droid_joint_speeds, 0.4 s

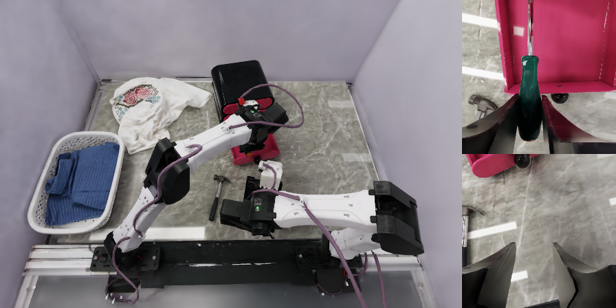R joints 76 85 55 -60 56 89, 166 -101 122, 80 -19 -57, -21 -98 3, 47. L joints -54 135 127 -67 -30 -60, 344 -64 112, 54 12 -84, 19 -98 -2, 27. Camera -123 9 860, 50 -2 -86, -2 -100 2

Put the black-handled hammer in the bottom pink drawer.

[0.00, 0.00, 0.00, 0.00, 0.00, 0.00, 0.43, 0.00, 0.06, -0.04, 0.06, -0.01, -0.09, 1.00]
